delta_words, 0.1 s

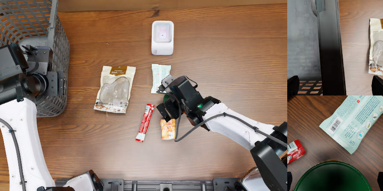R 54 848 284, -32 84 43, 80 -1 61, 101. L -324 661 290, -10 87 49, 99 13 -2, 79. Camera 915, -5 94 33, 100 5 0

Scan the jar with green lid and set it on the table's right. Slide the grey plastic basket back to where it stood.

R right 6 down 10 near 6 tipnear 1 cw 1 tipright 1 L near 1 tipaway 0 open 1
